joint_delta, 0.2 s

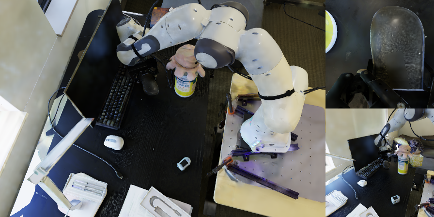R joints -11 42 -8 -96 13 116 36, 555 -150 59, -31 22 -92, 85 50 -16, 71. Camera 304 495 1161, 12 -42 -90, -97 -24 -1

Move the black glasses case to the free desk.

R565454538439426525407460
